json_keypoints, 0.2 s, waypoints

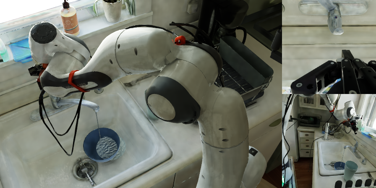R 751 32 270, 47 -16 -87, 32 95 0, 2. Camera -56 425 1071, 44 -51 -74, -76 -65 0
{"arm": {"points": [694.5, 51.0, 373.8, 747.5, 21.7, 269.6, 754.6, 42.5, 269.7]}}

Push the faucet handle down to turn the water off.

{"arm": {"points": [703.9, 44.7, 355.2, 757.0, 15.1, 251.2, 764.0, 35.9, 251.1]}}
